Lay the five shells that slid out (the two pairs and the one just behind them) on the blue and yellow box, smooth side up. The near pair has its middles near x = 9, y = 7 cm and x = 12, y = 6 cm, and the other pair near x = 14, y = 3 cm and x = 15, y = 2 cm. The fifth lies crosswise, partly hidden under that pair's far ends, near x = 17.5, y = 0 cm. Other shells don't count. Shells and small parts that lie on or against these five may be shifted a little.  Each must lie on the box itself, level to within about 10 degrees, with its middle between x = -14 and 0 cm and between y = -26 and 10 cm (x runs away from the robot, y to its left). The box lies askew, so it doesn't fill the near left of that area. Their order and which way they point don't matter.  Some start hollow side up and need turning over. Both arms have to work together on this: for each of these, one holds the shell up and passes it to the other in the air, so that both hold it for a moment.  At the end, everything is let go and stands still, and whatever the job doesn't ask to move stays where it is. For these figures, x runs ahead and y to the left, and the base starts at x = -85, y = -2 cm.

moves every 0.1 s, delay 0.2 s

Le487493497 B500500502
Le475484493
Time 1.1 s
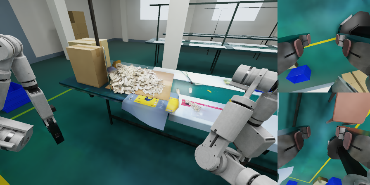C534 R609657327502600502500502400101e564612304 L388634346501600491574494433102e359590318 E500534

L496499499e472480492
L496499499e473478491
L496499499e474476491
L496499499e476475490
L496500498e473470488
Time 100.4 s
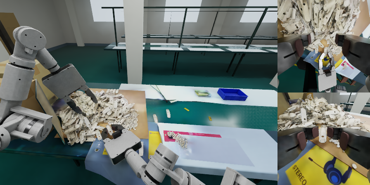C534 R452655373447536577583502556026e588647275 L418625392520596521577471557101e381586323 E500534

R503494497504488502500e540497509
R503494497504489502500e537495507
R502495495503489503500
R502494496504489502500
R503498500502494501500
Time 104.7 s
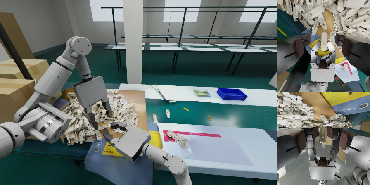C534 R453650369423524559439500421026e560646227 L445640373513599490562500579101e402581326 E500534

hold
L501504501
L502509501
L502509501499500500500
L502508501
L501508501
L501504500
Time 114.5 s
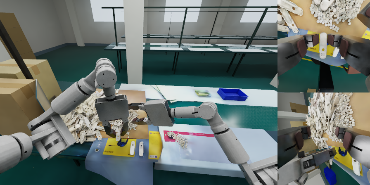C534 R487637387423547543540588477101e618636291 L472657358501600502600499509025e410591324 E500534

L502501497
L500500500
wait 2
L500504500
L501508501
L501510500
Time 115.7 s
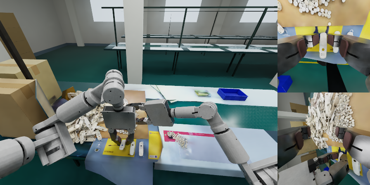C534 R487637387423547543540588477101e618636292 L478663352499600503600501492025e413595322 E500534

L501501499500500499510
L500499500500500499510
L500498500500500500512
L500498500500500500513
L500498500500500500506
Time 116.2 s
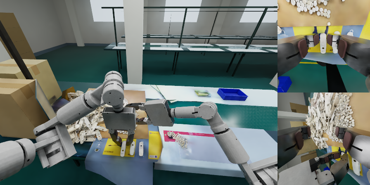C534 R487637387423547543540588477101e618636292 L479665352500600504600500492038e413597321 E500534

L500498500500500500506
L500498500
L500498500
L500495500
L500491501
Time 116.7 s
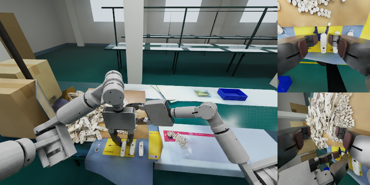C534 R487637387423547543540588477101e618636292 L478664352500600504600500492048e414596321 E500534

L500488501500500500509
L500486500500500500509
L500486500
L500490500
L500489501500500499532
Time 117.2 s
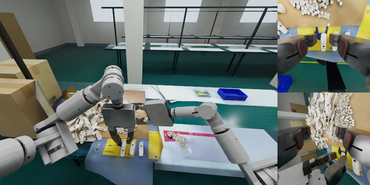C534 R487637387423547543540588477101e618636292 L478658352500600504600501491055e415593322 E500534

L500487500500500499531
L500486500500500500508
L500486501
L500491501
L501491500500500500516
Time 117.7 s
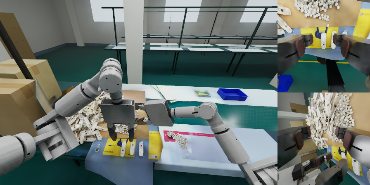C534 R487637387423547543540588477101e618636292 L478652352500600503600500491085e416589323 E500534

L500487500500500500517
L500490501
L501496500
L500499500
hold
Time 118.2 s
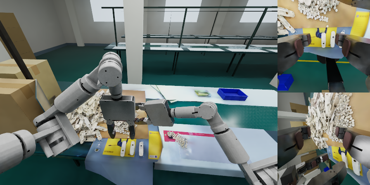C534 R487637387423547543540588477101e618636292 L478647352500600503600500491101e417586324 E500534

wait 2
L499500502501498499500e498503500
L497501509502492498500e495507499
L493502516502483496500e491513498
L488502523503476493500e487519497
L483503528504471492500e484524495
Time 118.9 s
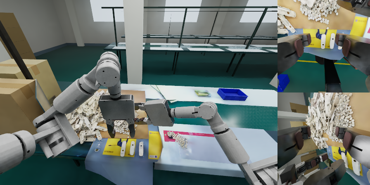C534 R487637387423547543540588477101e618636292 L478647355502600505600498501101e416588323 E500534

L476504531505467492500e482525494
L471504533504465491500e481527492
L466504532504464490500e481527491
L462503528504465490500e481526490
L462503524503468491500e483522490
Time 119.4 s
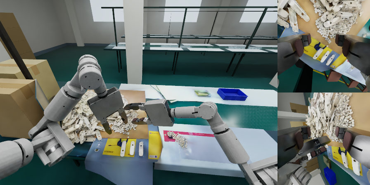C534 R487637387423547543540588477101e618636292 L466648372511598518579480558101e408600320 E500534

L465503520502472493500e487518491
L472503514502479494500e490514493
L484502507501488496500e493509495
L494501502500496499500e498502499
hold
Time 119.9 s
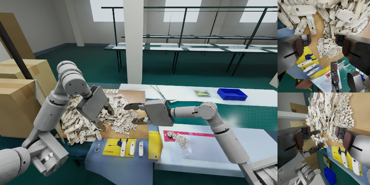C534 R487637387423547543540588477101e618636292 L448649383512595529537468587101e400610316 E500534

hold
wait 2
L504502498499499498468
L509505496499497496468
L506504497499498497500
L506506497499498497467
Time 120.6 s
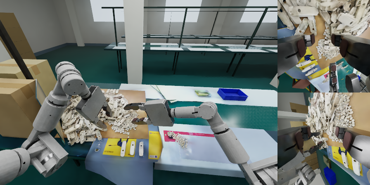C534 R487637387423547543540588477101e618636292 L448650383513595529533468589071e400611315 E500534

L508508496499497497469
L505507496
L504508498499499498500
L505511498499498497500
L503508498
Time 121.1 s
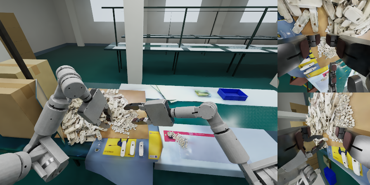C534 R487637387423547543540588477101e618636292 L452654381517595527528469591032e401615313 E500534

L501508499
L501512500e492506496
L500509499e492504497
L498508499
L499510500
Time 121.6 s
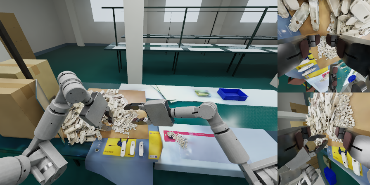C534 R487637387423547543540588477101e618636292 L453659381519594527526468591034e399619311 E500534

L500509500
L500507500
L500505500
L500504499
L497502501
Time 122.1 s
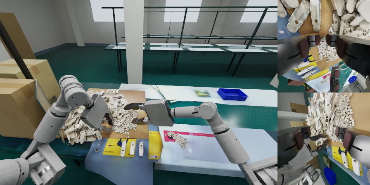C534 R487637387423547543540588477101e618636292 L453663381519594527526468591034e398621309 E500534

L494501502
L493500503
L492500503
L492500503
L491500503
